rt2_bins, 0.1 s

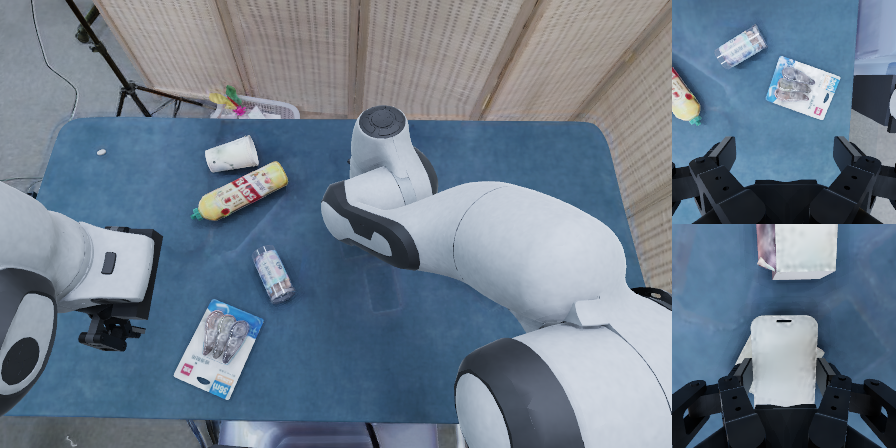R 617 -58 43, 1 0 -100, -91 42 -1, 55. L 339 256 321, 4 -3 -100, -100 -4 -4, 85. Camera 242 -17 877, 37 3 -93, 8 -100 0

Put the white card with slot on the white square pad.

0 128 128 125 128 128 128 90 128 128 128 128 128 128 0
